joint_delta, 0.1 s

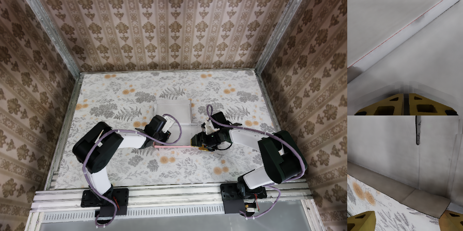R joints 22 85 35 -21 -36 31, 214 -116 38, 2 63 -77, -5 -77 -63, 51. L joints -42 103 44 9 -2 -1, 308 33 15, 49 -40 -77, -64 -77 -1, 0. Camera -146 25 935, 52 -3 -86, -5 -100 1

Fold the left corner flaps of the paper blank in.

R499539539498498496501 L496518478513516514500
